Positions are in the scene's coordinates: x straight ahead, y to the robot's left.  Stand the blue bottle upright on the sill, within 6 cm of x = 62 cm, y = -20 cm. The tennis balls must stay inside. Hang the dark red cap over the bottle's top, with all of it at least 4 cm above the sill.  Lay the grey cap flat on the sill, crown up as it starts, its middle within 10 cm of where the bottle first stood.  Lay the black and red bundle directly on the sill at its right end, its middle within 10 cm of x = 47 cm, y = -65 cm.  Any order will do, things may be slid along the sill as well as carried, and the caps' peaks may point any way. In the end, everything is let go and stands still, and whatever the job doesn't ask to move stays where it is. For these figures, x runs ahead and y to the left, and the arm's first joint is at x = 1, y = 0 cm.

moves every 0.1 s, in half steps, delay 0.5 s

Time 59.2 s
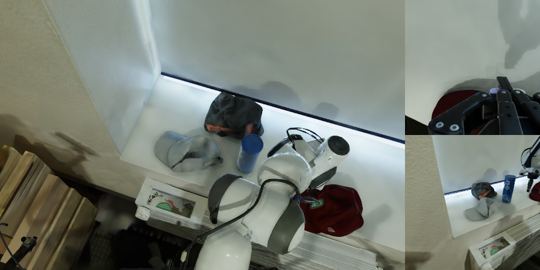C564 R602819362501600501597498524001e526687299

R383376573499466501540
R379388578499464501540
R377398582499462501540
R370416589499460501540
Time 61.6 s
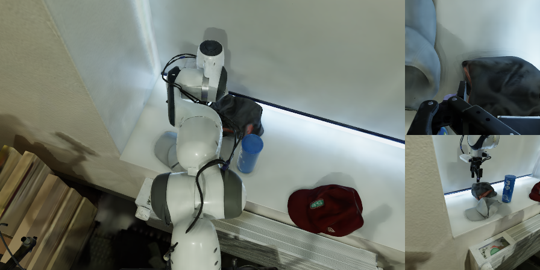C564 R503789434499599510535491593088e495694311

R493516510499492499500
R493516507497494500500
R494510506
R494502506
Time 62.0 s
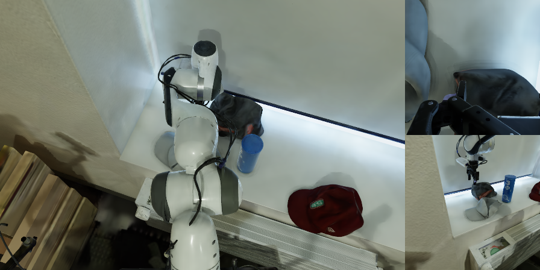C564 R500792439500599512532489594088e494701314

R494494503
R493492502
R494494497
R497496497
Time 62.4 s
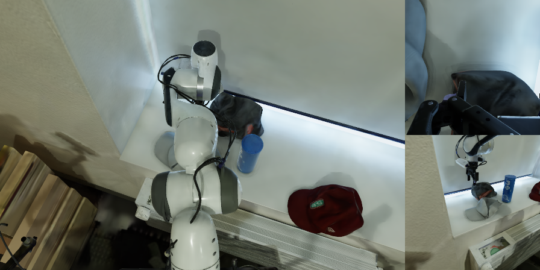C564 R500794439500599511529489595088e494703315

R500500494
R501500496
R501500496
R500500494
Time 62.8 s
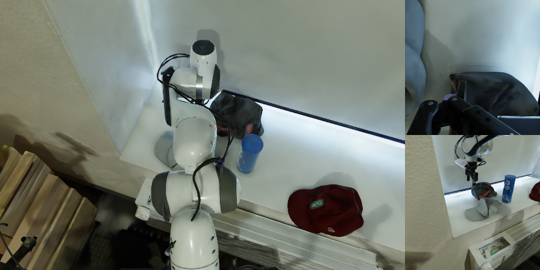C564 R500794441500599511528489595088e494704316

R500500494
R500500494
R500500494
R500500497
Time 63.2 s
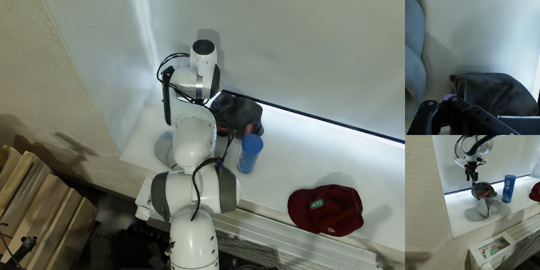C564 R499794441500599511528489595088e494704316

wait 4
R497522506503504500500
R495548514506510500500
R495576517507512501500
R495598523508512500500
R495612523507510498500
R496616521507508498500
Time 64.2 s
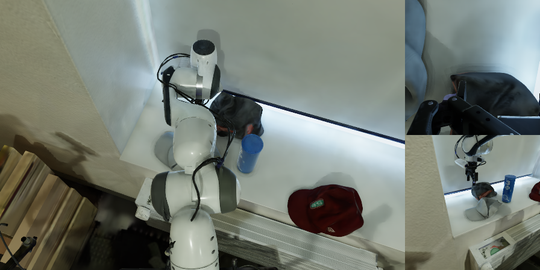C564 R500794440500599511529490595088e494704316

R496612521507506498500
R496608521506506500500
R512586517503506500500
R526566514501506499500
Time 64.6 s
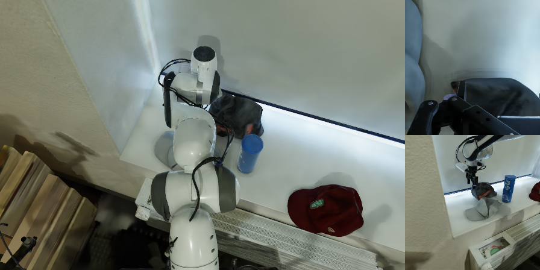C564 R499800440499599511531490595088e494706316

R545538510499506499500
R562520507497504500500
R583510497493504499500
R599506484489502500500
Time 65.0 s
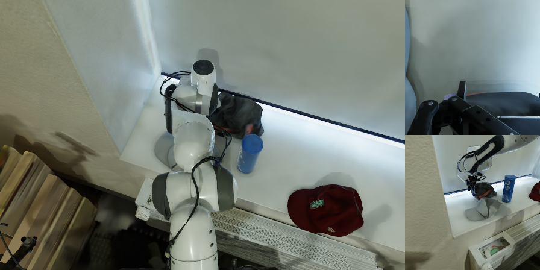C564 R500818439500599511532490594088e493714319

R613508472486498500500
R619508465486494500500
R624508463489494500500
R624506463493496502500
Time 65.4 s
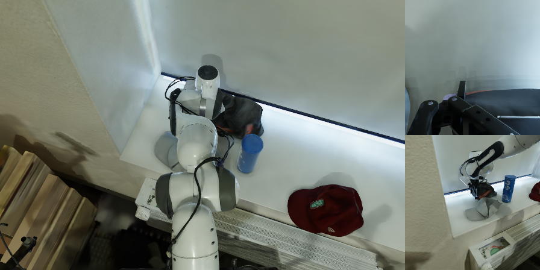C564 R505824437500600509534492594088e495717320

R621504464
R619504462
R619502462499504501500
R621500464500510500500
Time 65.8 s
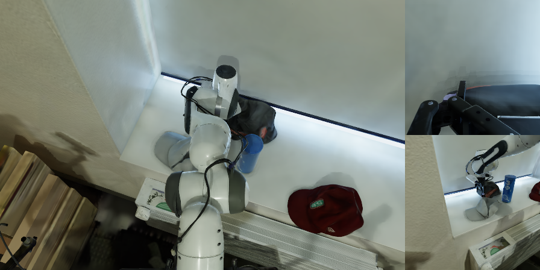C564 R522824432500600502533498594088e502717320

R621500466500514500500
R622500471500518500500
R621502472500522500500
R623502473500522500500
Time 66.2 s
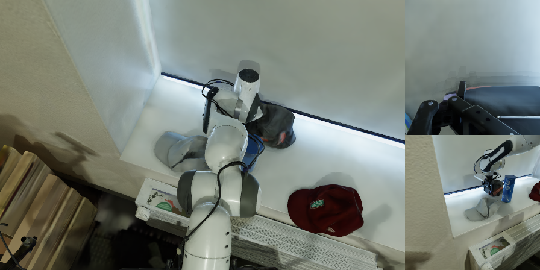C564 R541825426500600500533500595088e510717319

R624504472500522500500
R624506472501520499500
R622512468501516499500
R621514464501510499500
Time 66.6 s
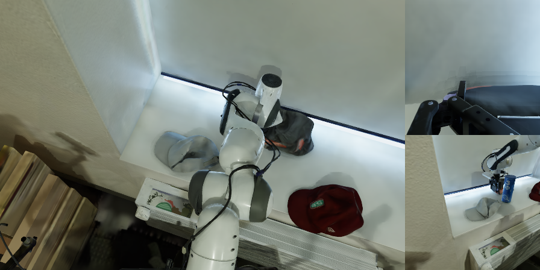C564 R557824422500600500539500592088e516716317

R618516458
R616516454
R616514451
R618514449
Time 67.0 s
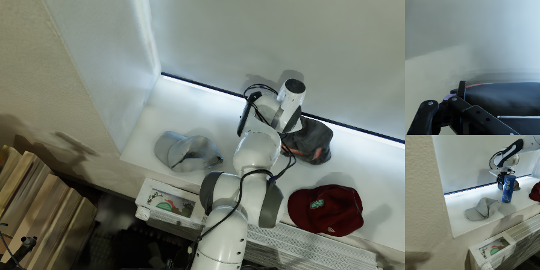C564 R578823414500600500550500587088e524716315

R618514449503500497500
R619514451506500497500
R618514452507500496500
R621514455508498491500
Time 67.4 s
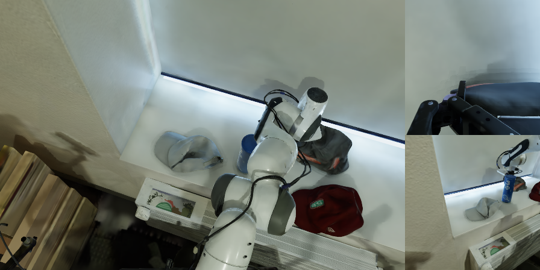C564 R595823406500600500553500585088e531717312

R622514456510498490500
R622516456511498488500
R607516467511498488500
R591516474510498487500
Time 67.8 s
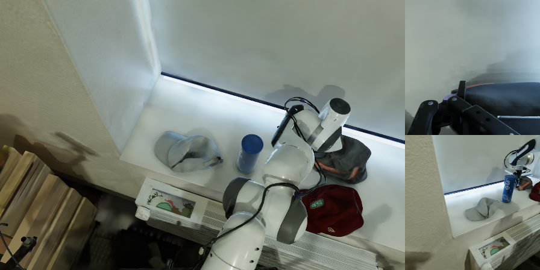C564 R610823397500600500553499585088e537717309

R561516492507498490500
R534516505504498493500
R519516515503498494500
R514514517503498494500
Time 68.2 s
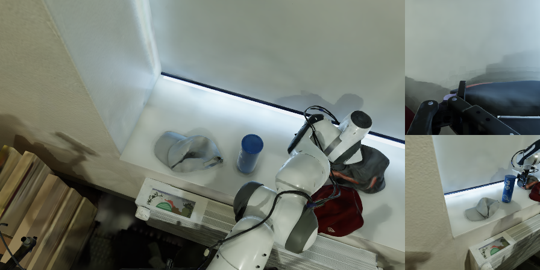C564 R628823386503600504553495585088e544718304

R514514517503498494500
R514514517503498494500
R513514515
R510510513
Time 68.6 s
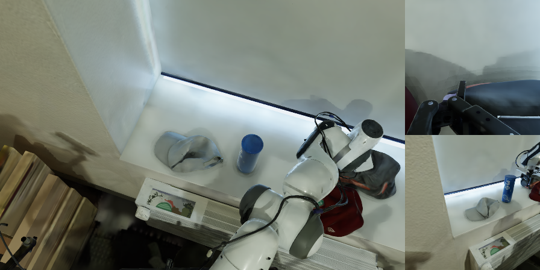C564 R636823382505600506553492584088e547718302

R509506508
R506500503
R504496498
R503494497
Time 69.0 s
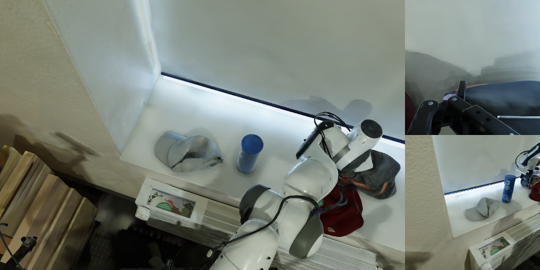C564 R636824383506600507552491585088e548719302

R501494496
R500496494
R497498494
R497498494
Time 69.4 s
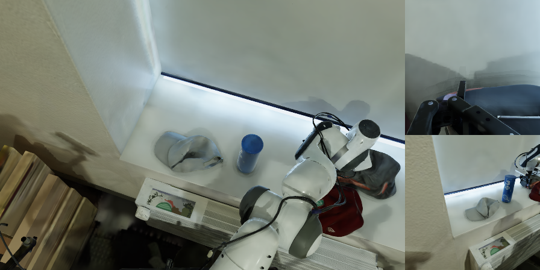C564 R637826384508599508552489585088e548722303

R497498494
R497498494
R496498496
R496498496
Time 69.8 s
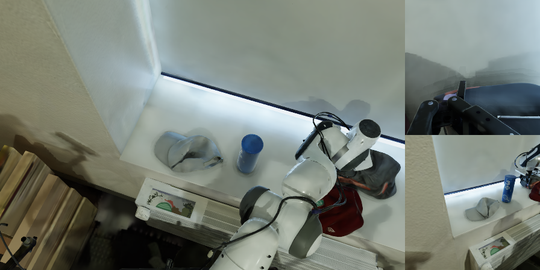C564 R638825384508599508552489585088e548722303

R496498496
R496498496
R496498496
R494498497
R494498497
R477484506
R459470516
R448430514
R439396508
R438356493
R439330474
R427330446497510509500
R414340425498520517500
R400404402499536533500
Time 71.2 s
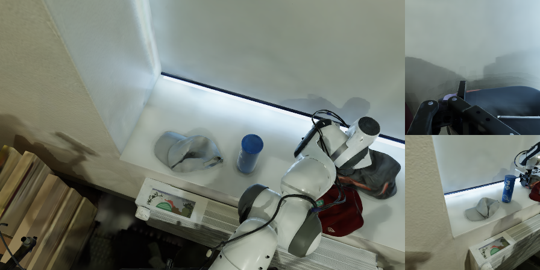C564 R635822385508599508552489585088e547719303

R393462389502548544500
R392516388505556552471
R397546393505560555471
R402548403507564554474
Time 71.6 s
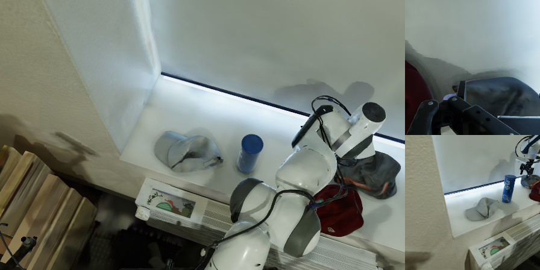C564 R627797385506599509554489584088e539699300

R403536416508566555484
R401518430510566554495
R401502438511566552500
R405490445510568551500
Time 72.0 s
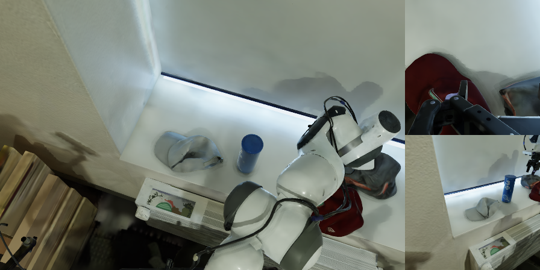C564 R614788372489599510569500572085e534684292

R408486448511568549500
R420482454511570549500
R430480455512570548500
R443480459512572548500
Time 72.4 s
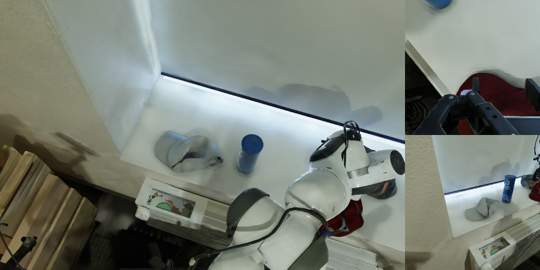C564 R598796356463590522587525544058e535677284

R451480461512572548500
R462482461514572546500
R474486461514574546500
R491490458514574544500
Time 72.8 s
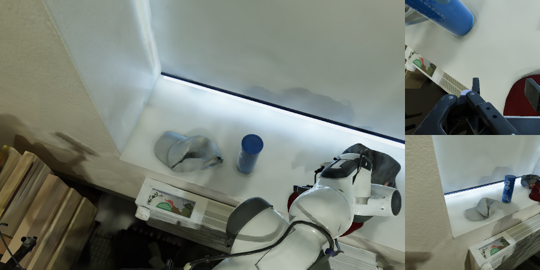C564 R585796348451577541587547516058e533671276

R502494455514574544500
R517500450515574542500
R529506447515576542500
R541516440515576539500
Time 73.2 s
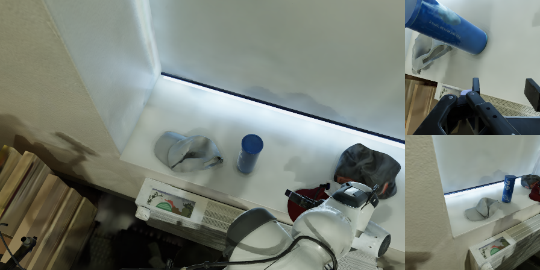C564 R577794342451563560576565494058e532667270

R550524434515576539500
R562536421515576536500
R573548412515578536500
R577558411513574532500
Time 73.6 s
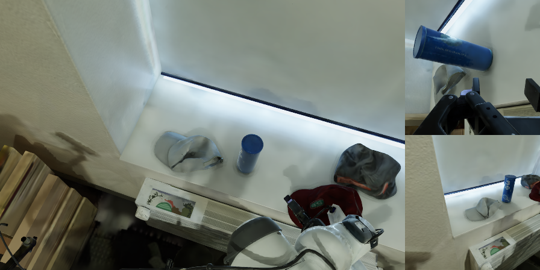C564 R575794335467546583550583474058e531665264

R576564412513568529500
R562558429510554524500
R551550444506542520500
R536538465503524514500
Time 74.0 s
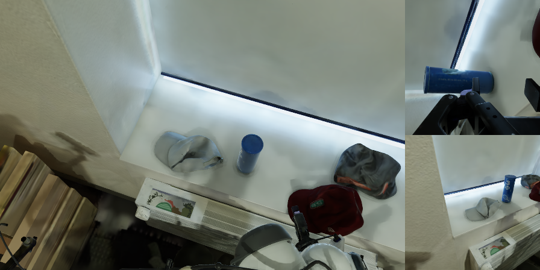C564 R580796326494534594521592468058e534665261

R526526481500514508500
R521520490499506504500
R520518494
R517518494
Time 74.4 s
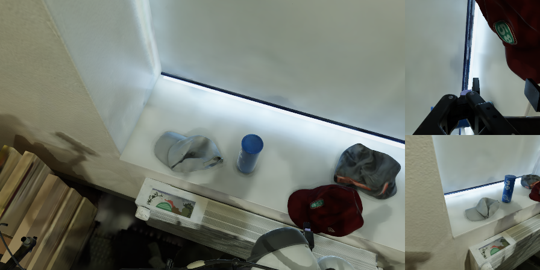C564 R588802314521528594498596472058e540669260

R517518494
R515518495
R513516495
R510512496
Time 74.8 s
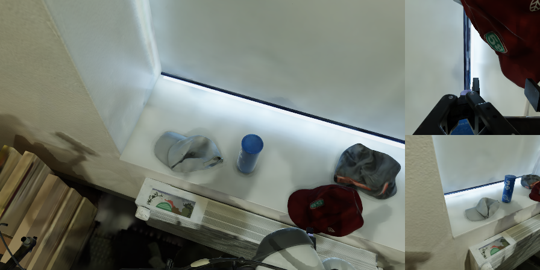C564 R590804312527527592493596474058e543670260

R506508497
hold
hold
R499496501
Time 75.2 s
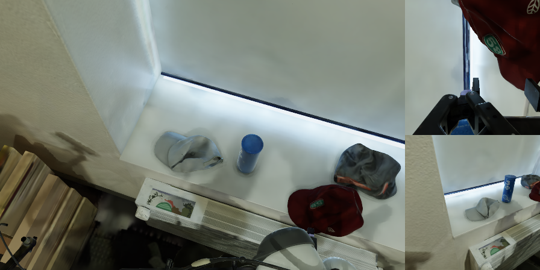C564 R591805312528527592492596474058e543671261

R499496501
R499496501
R499496501
R499496501
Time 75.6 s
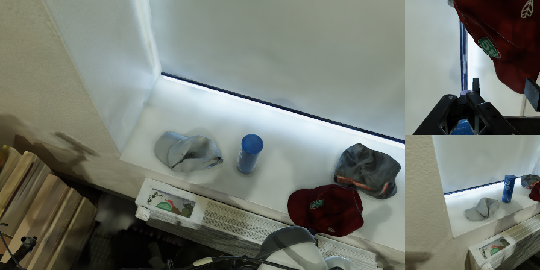C564 R592806311528528592492596473058e545672261

R499496501
R499496501
R499496501
R499496501
R499496501
R499496501
R497496500
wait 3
R496500499
hold
hold
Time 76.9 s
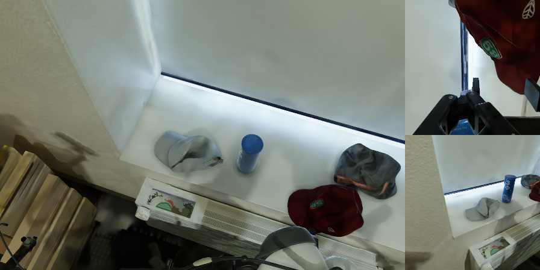C564 R593806311528528592492596473058e544672261

hold
hold
hold
R504522496507498498500
R508542491511496497500
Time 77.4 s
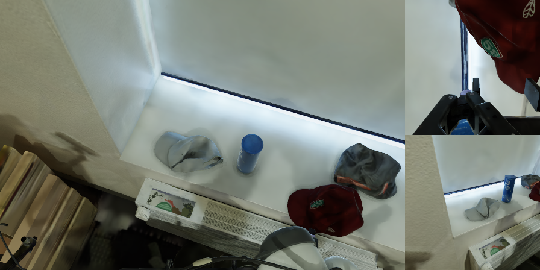C564 R592806311528528592492596473058e545672261

R514568488518494495500
R518592484521492492500
R518608487522490491500
R517614491522488491500
R514596511518488493500
R513574529515490493500
R512548545511492494500
R512528553507494493500
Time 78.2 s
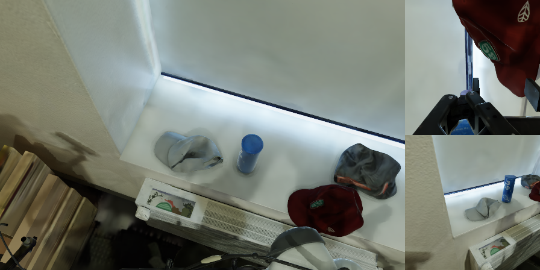C564 R594810310528521594493598480058e552679262

R515516551506496494500
R518516545503498494500
R515520539
R514526538
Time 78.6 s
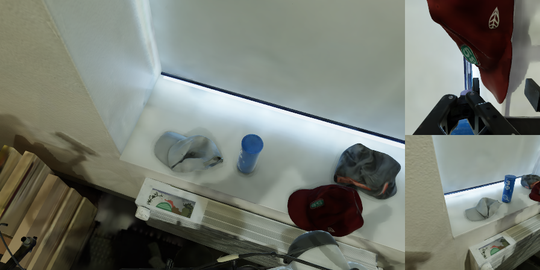C564 R596822310526514596494599487058e564694264

R509526528
R506526520
R504526510
R503526506
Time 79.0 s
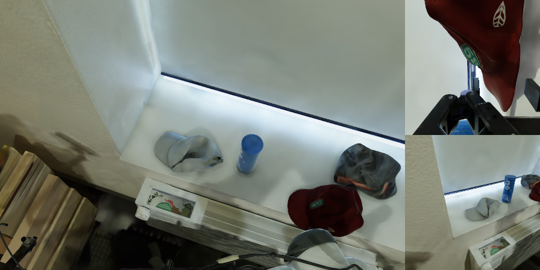C564 R598822317523510597496599490058e565697265

R504526504
R503524506
R500518506
R499510504
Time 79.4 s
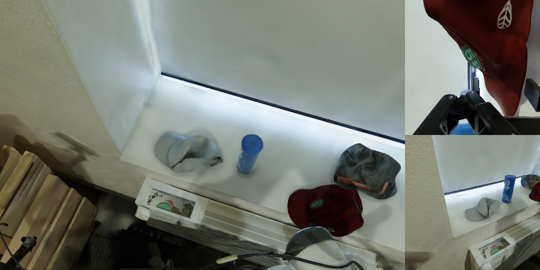C564 R599822321523510597497599490058e565697267

R500502503
R500494500
R501492499
R500492497
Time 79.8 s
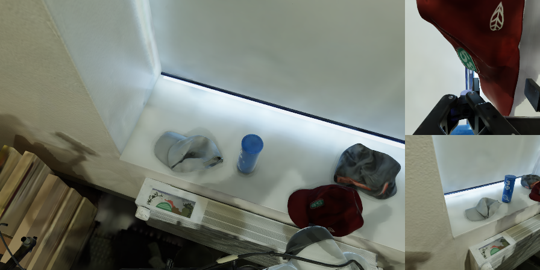C564 R599824321524511597496599490058e565699267

R500492497
R500492497
R500492497
R500492497
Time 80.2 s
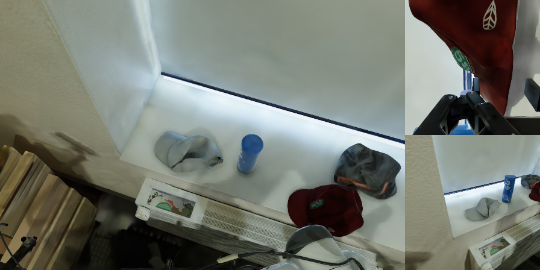C564 R599826322523511597497599489058e566700268

R500492497
R500492497
R498494496
R498496496
R497498497
R498498496
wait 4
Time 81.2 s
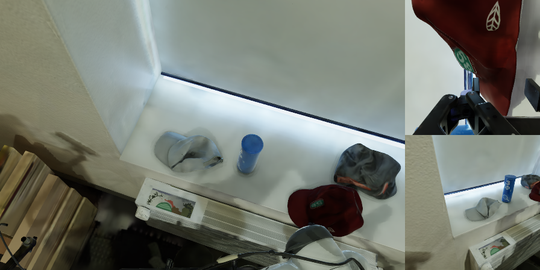C564 R599825322523511597497599489058e565700268

hold
hold
R499500501501500499460
R499500501501500499460
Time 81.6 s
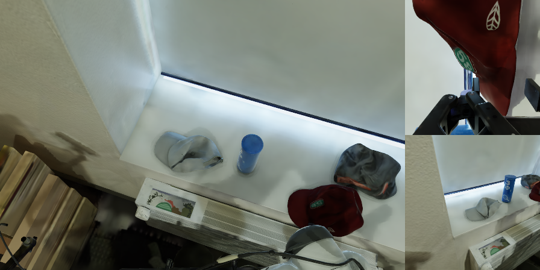C564 R599825321524511597497599489058e565700268

R499500501500500500460
R499502501500500500460
R499502501500500500466
R499502501500500500477
R499502501500500500487
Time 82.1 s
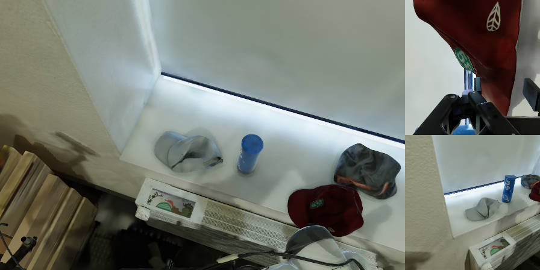C564 R599825321524511597497599489050e565700268

R499508499499500501492
R499510499496500502493
R499512499496500502493
R499512499496500502493
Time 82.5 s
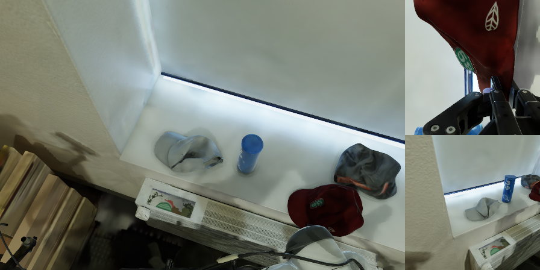C564 R599824321524510597498599490011e565700268

R499512499
R499512499
R499510499
R499510499
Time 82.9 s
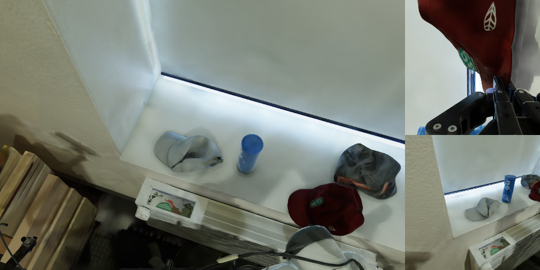C564 R599824322524509597498600491007e565699268

R499490499
R497470500
R492442506503500500493
R486416512510500498493
R476390522517500497494
R467372529524498495500
R460354533528494497500
R455338535530492495500
R447326532527484495497
R440318531525476497497
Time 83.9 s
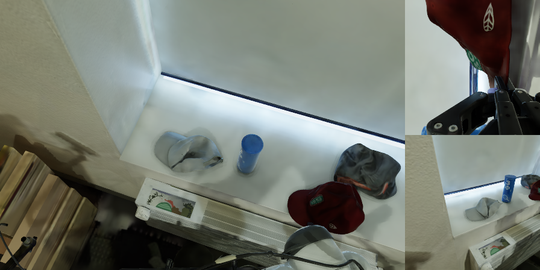C564 R598819322524509597498600491004e563695267

R433314530521470501497
R428312528518468501497
R419318530516464504497
R410326533513462504497
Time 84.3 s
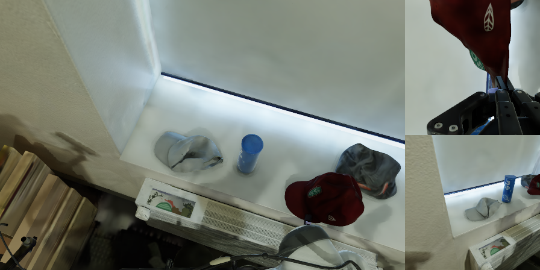C564 R593805327522501597500600499004e557686265

R392352540510460504497
R377376548509460503497
R360412554509460503497
R348440557509460503497
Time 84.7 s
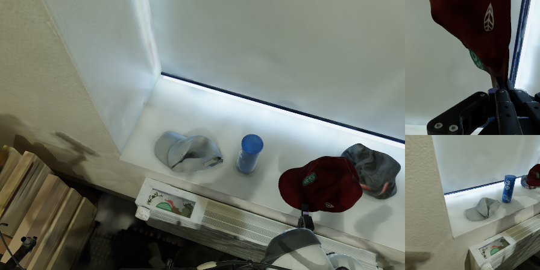C564 R585784331510494599501600506004e547674260

R346462557509460505497
R348476557509460505497
R354482554510462504497
R360486554511462503497
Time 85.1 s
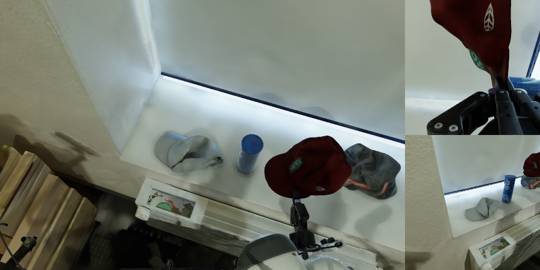C564 R571767337492491599500600509004e533664256

R384486543511468503497
R407488536511474503497
R445486522511482503497
R473482513511490503497
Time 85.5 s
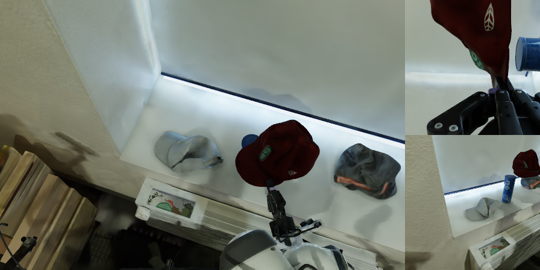C564 R552764345477490597497599510004e527661258

R492478509511494503497
R499476507511496503497
R499474507511496503497
R499474507510496504497
